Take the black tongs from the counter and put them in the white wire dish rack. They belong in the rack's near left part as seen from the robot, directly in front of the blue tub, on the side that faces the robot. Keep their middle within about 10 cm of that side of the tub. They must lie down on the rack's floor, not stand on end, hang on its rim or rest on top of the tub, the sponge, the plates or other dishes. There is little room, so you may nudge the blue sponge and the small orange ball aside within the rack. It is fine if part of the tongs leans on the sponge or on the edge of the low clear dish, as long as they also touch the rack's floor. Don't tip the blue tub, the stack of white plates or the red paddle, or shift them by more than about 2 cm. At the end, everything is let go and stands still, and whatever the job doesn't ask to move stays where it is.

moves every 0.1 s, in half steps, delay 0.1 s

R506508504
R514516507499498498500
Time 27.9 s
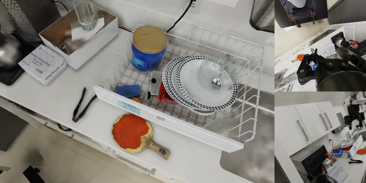C562 R377570293495597523441478578088e312514181

R534542515496492497500
R553562523496488495500
R580594533493482495500
R599614539490480494500
R612628544490478494500
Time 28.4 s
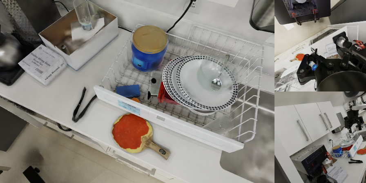C562 R385581297496598520436482575088e318510188

R616632549488476493500
R619634550488474493500
R622630550488474493500
R623626554488474494500
R626622555488474494500
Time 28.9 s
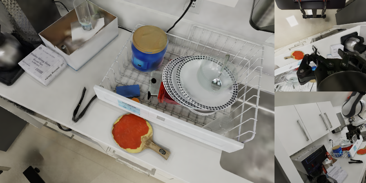C562 R404606305497599513426489566088e335504208

R629624556488474494500
R629626556488474493500
R630626558487474495500
R628626559487474495500
R617612555489476496500
